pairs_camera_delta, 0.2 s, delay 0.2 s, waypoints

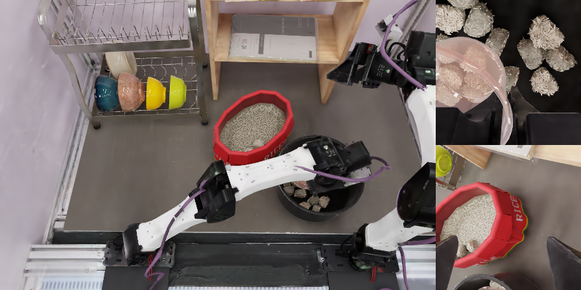R 327 -186 855, -57 -38 73, 80 -6 60, 85. L 271 117 915, 30 30 90, 17 92 -36, 6. Camera 950, -4 -48 -88

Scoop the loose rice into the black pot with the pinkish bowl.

R: position x=+0 y=+1 z=-1 rotation rx=+0.2 ry=+0.5 rz=+0.1 | L: position x=+0 y=+4 z=+7 rotation rx=+0.3 ry=+0.3 rz=-0.3 grip=-6
